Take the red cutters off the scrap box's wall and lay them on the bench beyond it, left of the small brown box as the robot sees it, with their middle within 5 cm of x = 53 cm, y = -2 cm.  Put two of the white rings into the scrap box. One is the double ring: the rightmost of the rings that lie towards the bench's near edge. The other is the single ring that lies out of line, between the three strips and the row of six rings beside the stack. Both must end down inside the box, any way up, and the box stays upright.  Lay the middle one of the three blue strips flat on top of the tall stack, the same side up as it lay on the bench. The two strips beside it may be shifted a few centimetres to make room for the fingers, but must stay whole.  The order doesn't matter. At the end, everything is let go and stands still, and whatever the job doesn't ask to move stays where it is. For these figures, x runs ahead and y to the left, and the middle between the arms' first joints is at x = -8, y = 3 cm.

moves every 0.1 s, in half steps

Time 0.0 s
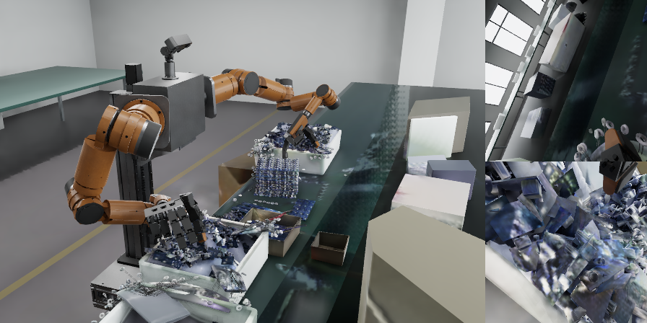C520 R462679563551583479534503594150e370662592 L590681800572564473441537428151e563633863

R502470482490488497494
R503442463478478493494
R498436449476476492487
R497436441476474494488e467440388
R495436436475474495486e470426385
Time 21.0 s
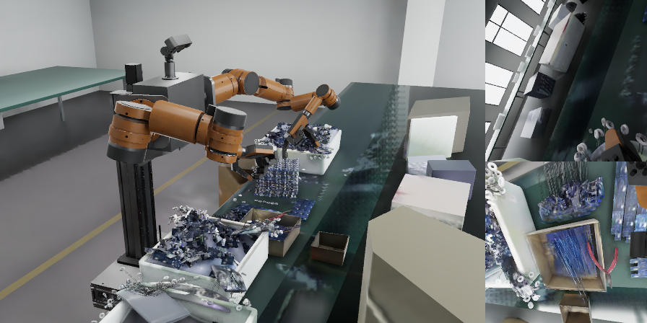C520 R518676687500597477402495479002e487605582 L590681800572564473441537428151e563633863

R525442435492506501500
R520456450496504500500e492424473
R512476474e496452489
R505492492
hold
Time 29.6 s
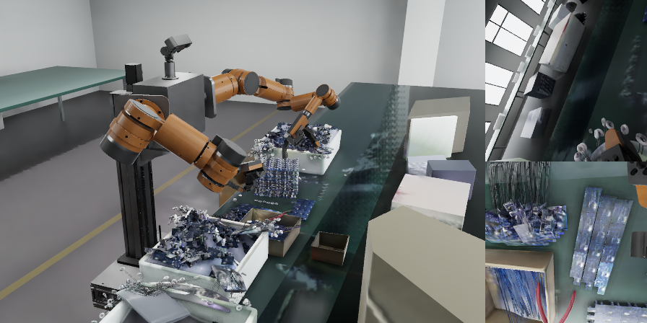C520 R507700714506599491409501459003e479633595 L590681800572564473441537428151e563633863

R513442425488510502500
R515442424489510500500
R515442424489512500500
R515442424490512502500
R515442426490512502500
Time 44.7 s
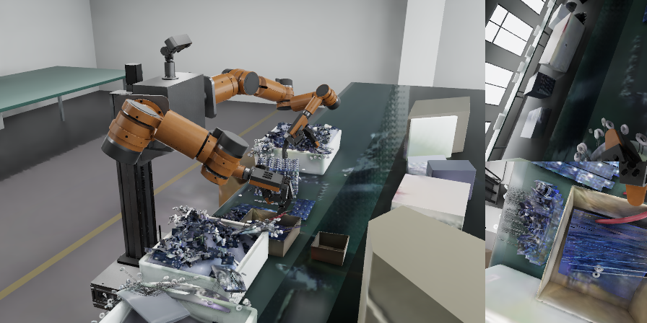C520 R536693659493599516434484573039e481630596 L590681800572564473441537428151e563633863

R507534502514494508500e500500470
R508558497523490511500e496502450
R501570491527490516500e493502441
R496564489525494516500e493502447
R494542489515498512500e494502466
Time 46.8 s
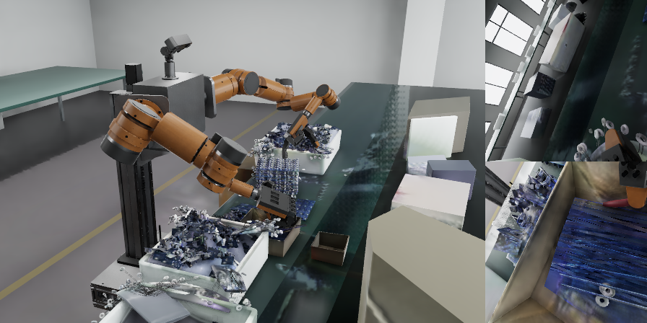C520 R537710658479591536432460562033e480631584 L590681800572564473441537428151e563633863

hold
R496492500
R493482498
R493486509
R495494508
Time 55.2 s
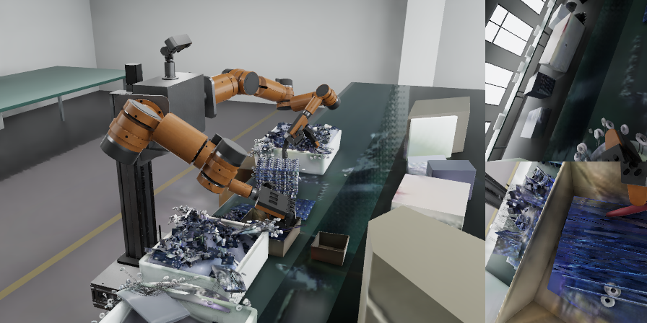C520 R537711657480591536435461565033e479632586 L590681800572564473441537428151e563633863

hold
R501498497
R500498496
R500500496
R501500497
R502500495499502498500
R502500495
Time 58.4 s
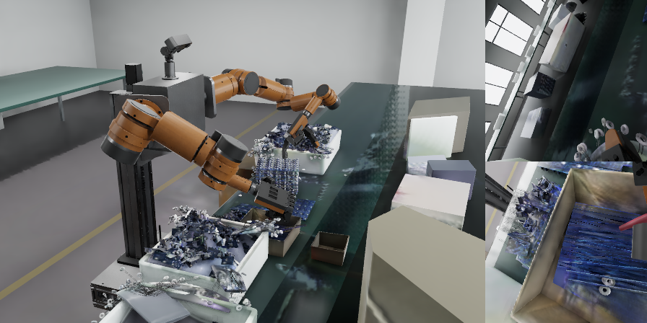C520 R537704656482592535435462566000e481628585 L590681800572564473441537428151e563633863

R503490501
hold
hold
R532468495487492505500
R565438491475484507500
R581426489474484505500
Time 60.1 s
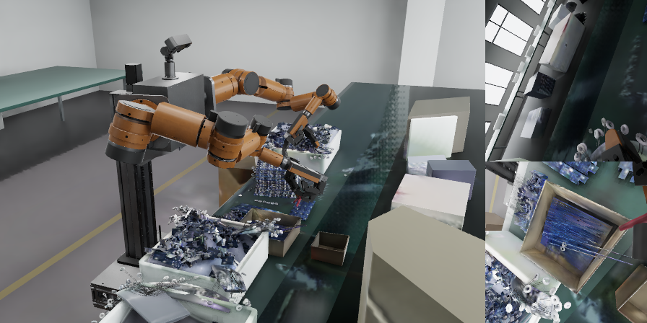C520 R563685656472596501423477560000e487614591 L590681800572564473441537428151e563633863

R543512523496492500500e491552533
R545522511494494500500e487556535
R541534495491496503500e484556538
R534544481488496507500e483554536
R524552472488498507500e482548532
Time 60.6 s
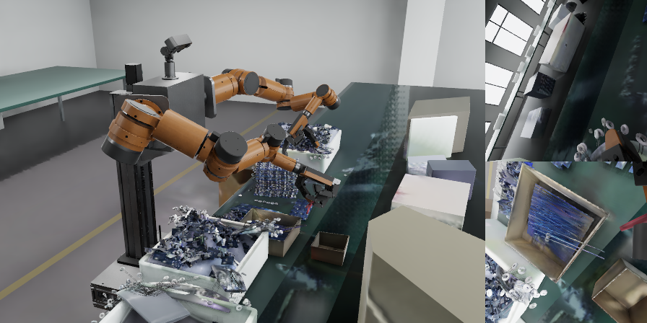C520 R574692655471595490420481557000e483626599 L590681800572564473441537428151e563633863

R515554471489500506500e484538525
R505548475490498508500e486528520
R500530483496498506500e492518512
R500512494e497508503
hold
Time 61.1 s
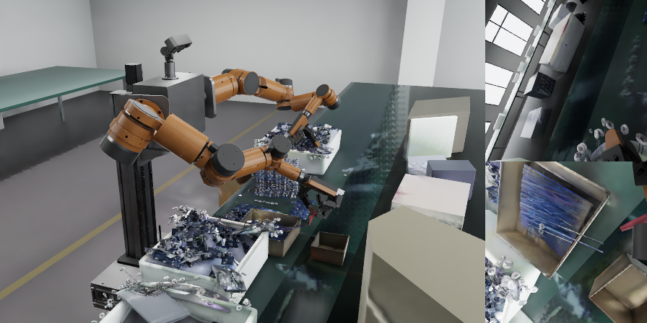C520 R576701650467593483420482557000e481633603 L590681800572564473441537428151e563633863

hold
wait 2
R505510496
R510520492
R511522490
R510522488
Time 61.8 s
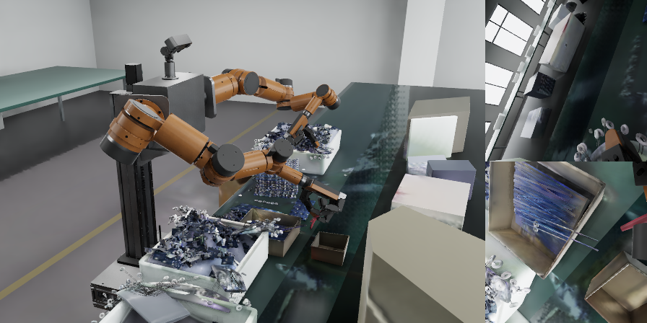C520 R578705648467593483420482557000e480633604 L590681800572564473441537428151e563633863

R510522488
R509522490
R507520491
R504512494
R505510496
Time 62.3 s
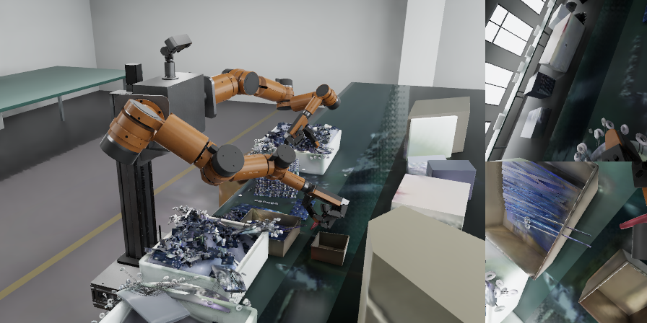C520 R580709646467593483420482557000e480633606 L590681800572564473441537428151e563633863

R508512493
R506514493
R506512493
R505510496
R505510496
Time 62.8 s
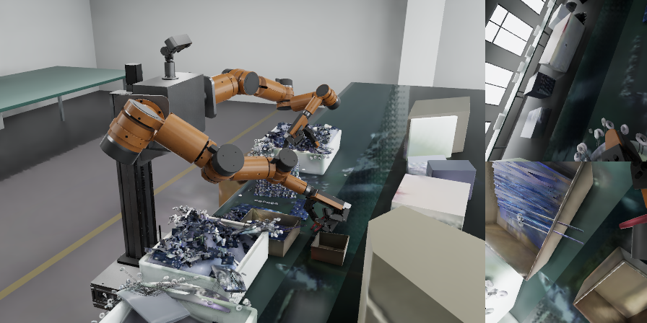C520 R582713644467593483420482557000e480632608 L590681800572564473441537428151e563633863

R505508496
R503508497
R503508497
R503506497
R503504497
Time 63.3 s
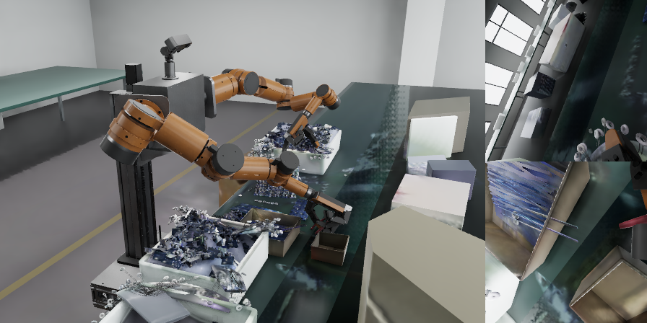C520 R583715643467593483420482557000e481631610 L590681800572564473441537428151e563633863

R501504497
R502504499
R504504499
R502504499
R501504497
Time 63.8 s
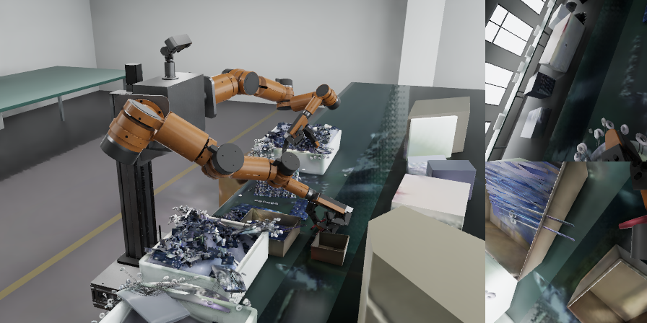C520 R583716643467593483420482557000e481630612 L590681800572564473441537428151e563633863

R501504497
R502504499
R502504499
R502504499
R501504497
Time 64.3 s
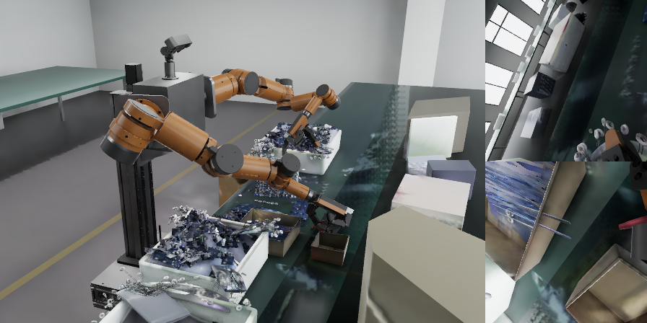C520 R584717642467593483420482557000e481630614 L590681800572564473441537428151e563633863

R502504499
R502504499
hold
hold
hold
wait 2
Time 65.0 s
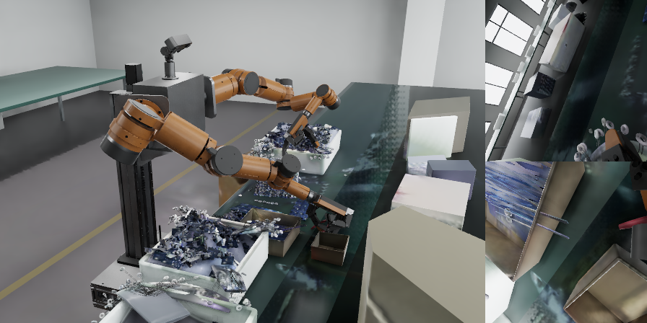C520 R584718642467593483420482557000e481629615 L590681800572564473441537428151e563633863

R500500500500500500514
R500498500500500500511
R500496500500500500519
R501494497499500498511
R501490497499500498516
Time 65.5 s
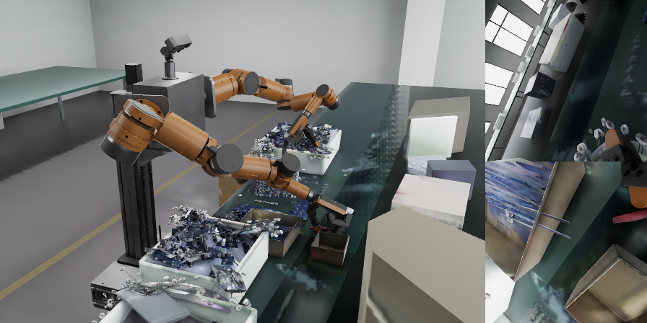C520 R584717642467593484420482557026e481629614 L590681800572564473441537428151e563633863

R502488499498500501512
R500460500498500501505
R499434503e506504442
R490424480501504497500e500520415
R477424466507510495500
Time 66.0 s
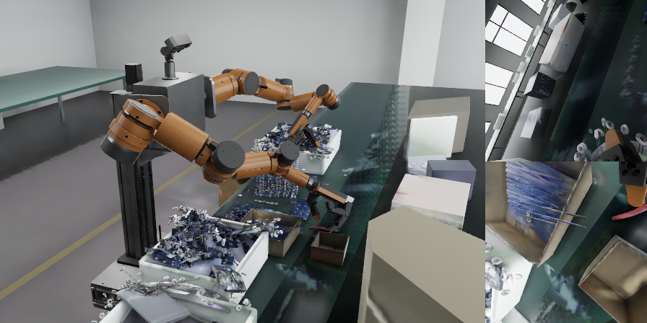C520 R583702640467593486422482560039e482630600 L590681800572564473441537428151e563633863

R469424458504508494500
R468424459504510494500
R466426455504510494500
R464428454504508494500
R464430454504508494500
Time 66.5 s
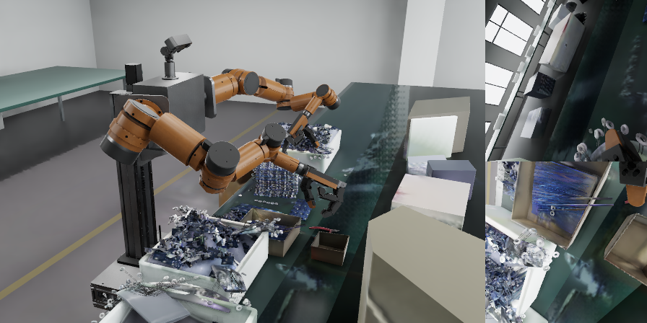C520 R573681628472596493427483566039e481628578 L590681800572564473441537428151e563633863

R463430452505510496500
R460432451505510496500
R460432451504510494500
R468448459503508497500
R474460469503506497500
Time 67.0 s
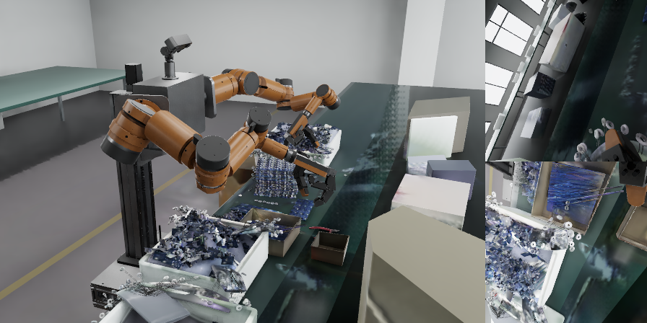C520 R564665616475597500432483572039e478621565 L590681800572564473441537428151e563633863

R486480484
R494498496e500486494
R496504501e502490499
hold
hold
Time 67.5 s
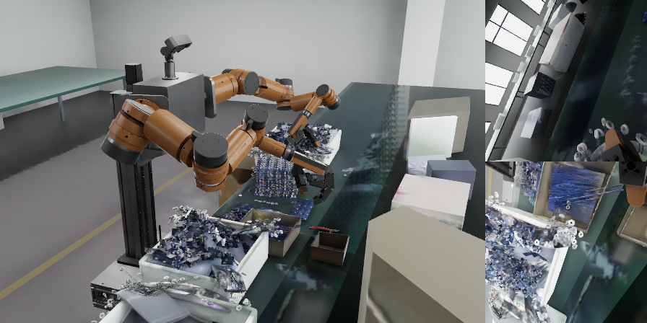C520 R563663615476597501433483572039e478619562 L590681800572564473441537428151e564632863

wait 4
L516484492503498486494
L532468482507494472494
L534462477508494469484e517454506
L534462477510494469486e519446506
L535462479510494469485
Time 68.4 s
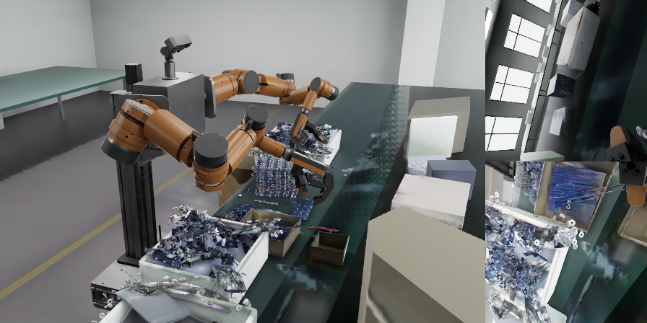C520 R563663615476597501433483572039e478619562 L598673795587545482456555429123e567625863

L535462474507494467485
L535462472507494467484
L532462471508496469485
L532460471510496469485e516480462
L532460471508494469485e515482460
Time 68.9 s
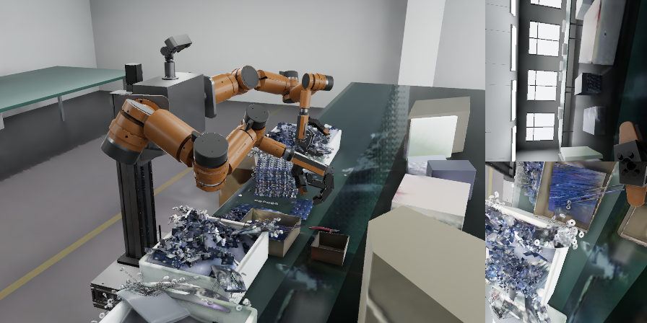C520 R563663615476597501433483572039e478619562 L607664789597521490477570432084e571621856

L533460469508494469485
L532462467508496469485
L531462467507496467484
L531462469508494469485e509486454
L516478481505496483500e506482476
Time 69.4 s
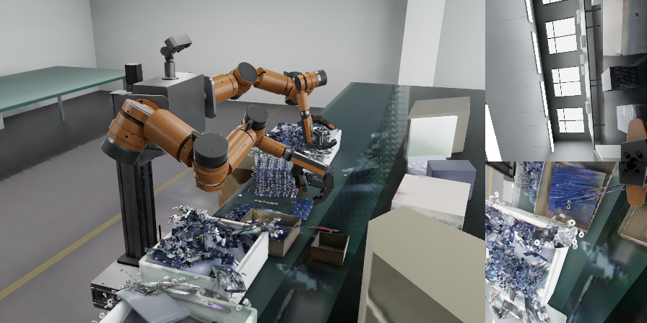C520 R563663615476597501433483572039e478619562 L616654782600493496504578437052e574620842

L504492492
hold
hold
hold
L505500496499502498500e499500503
L517500483501508491500e499502503
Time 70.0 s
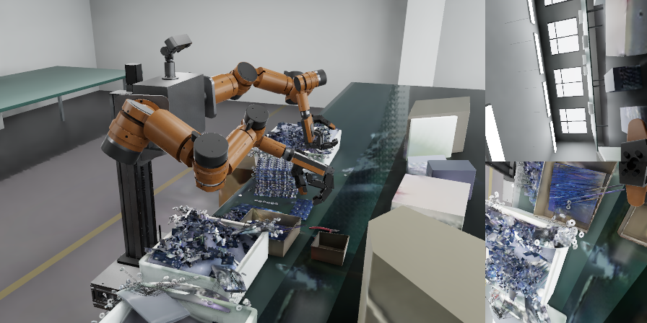C520 R563663615476597501433483572039e478619562 L617653780599490496505578437053e574619842

L533500469502516482500e497504503
L546498451501524474500e496504506
L554494439505530466500e496506506
L555486429508538459500e495508504
L548478416514546452500e494508507
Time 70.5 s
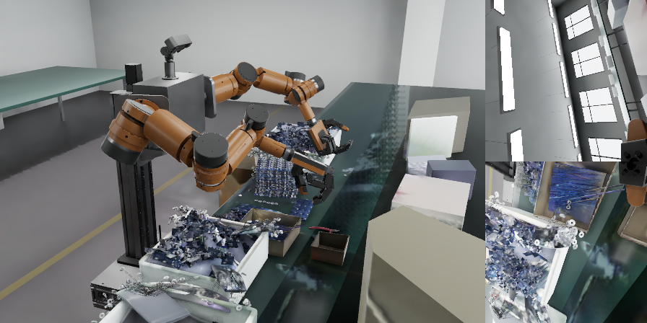C520 R563663615476597501433483572039e478619562 L631650763584460465512578439053e573621843

L534474406519550448500e495506504
L512472400524556444500e494506507
L486476394530560442500e495508508
L461486395532562441500e495506508
L438498401534562443500e495506508
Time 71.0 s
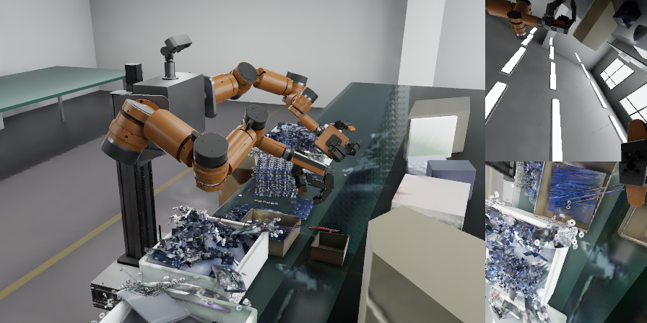C520 R563663615476597501433483572039e478619562 L628644734520445419526583451053e571622845

L421512412535558444500e494506507
L413524426532554448500e496504506
L413532445530546455500e496502506
L421534459527538462500e497502503
L438528472518530474500e497502503
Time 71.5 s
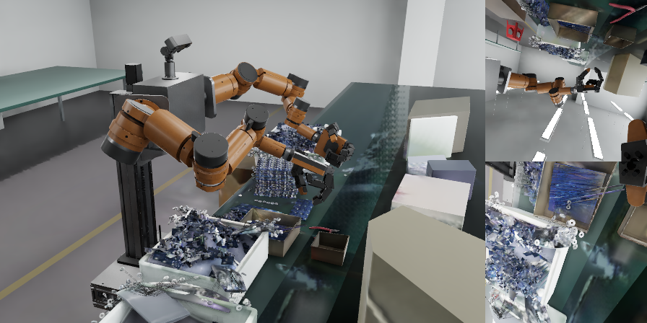C520 R563663615476597501433483572039e478619562 L606650717462475411541581459053e570623846

L465516487510516486500e499500503
L489506498502504495500e500500500
hold
hold
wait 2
L496500495501502497500e499500498
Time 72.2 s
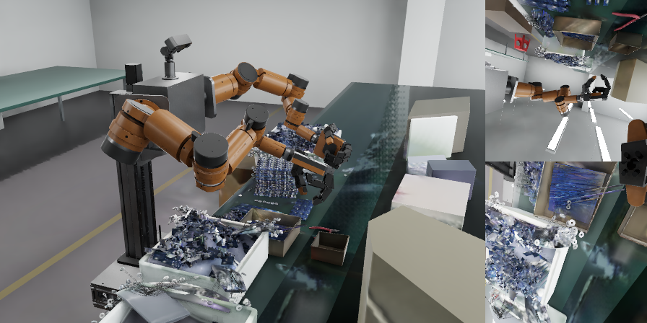C520 R563663615476597501433483572039e478619562 L603652716457479412543580459053e570624846

L484498485503508490500e500504494
L467496469505516483500e498510490
L450498457505524475500e496516484
L434502450505530466500e495520481
L418508445508536459500e494524477
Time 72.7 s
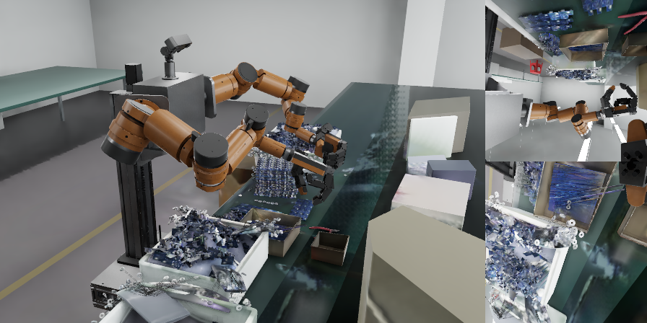C520 R563663615476597501433483572039e478619562 L589652705435497424553571453053e569627842

L405516446510538453500e492528473
L397524446510540447500e491530469
L390536451512542440500e487532466
L389548460513542438500e486532467
L392560468512542436500e485532465
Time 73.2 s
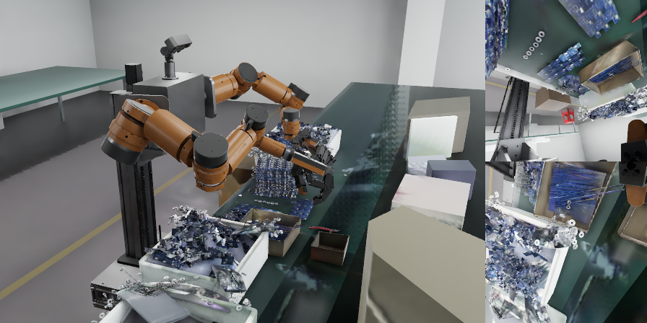C520 R563663615476597501433483572039e478619562 L563660693423541452563547438052e567634835

L399568476512542434500e482532464
L411574484512538434500e481530466
L421578489510538434500e481528466
L432578495509536439500e480526469
L446574499509532443500e481522471
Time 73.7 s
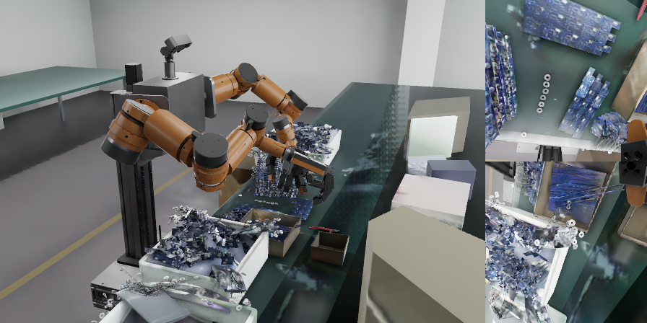C520 R563663615476597501433483572039e478619562 L539682689458590486554512417052e561643825

L460564500507528450500e482520475
L470556500505524456500e483516478
L479546501506520464500e487514481
L488530502504514477500e491508486
L494520502501508485500e495504493
